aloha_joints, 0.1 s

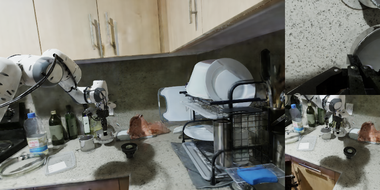R joints 13 34 17 -92 -9 125 57, 619 317 104, 0 3 -100, 44 90 3, 2. Camera 88 -632 474, 68 72 -13, 72 -69 -8
[0.223, 0.588, 0.292, -1.601, -0.155, 2.175, 0.992, 0.03]

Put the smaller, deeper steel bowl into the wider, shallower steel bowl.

[0.311, 0.741, 0.254, -1.374, -0.210, 2.096, 1.067, 0.00]
